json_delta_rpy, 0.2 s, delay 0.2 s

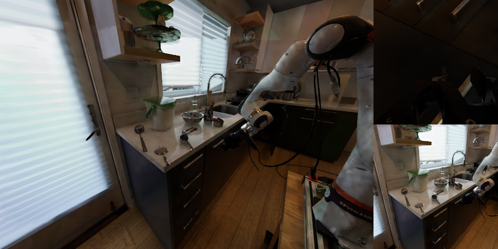R 509 -115 -70, 54 48 -69, 32 65 69, 36. Camera 234 582 377, 62 -69 -37, -74 -67 1

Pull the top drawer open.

{"arm": {"position": {"x": 4.1, "y": 37.8, "z": 1.2}, "rotation": {"roll": 6.9, "pitch": -0.3, "yaw": -4.5}, "grip": 0.41}}
